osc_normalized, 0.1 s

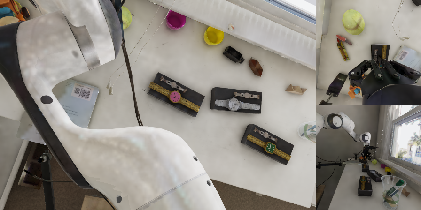R 579 387 47, -1 -1 -100, -96 -28 1, 22. Camera 388 282 709, 11 -19 -98, 19 -96 21

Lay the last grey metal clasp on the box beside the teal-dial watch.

[-0.005, -0.001, 0.092, 0.000, 0.000, 0.000, 0.38]
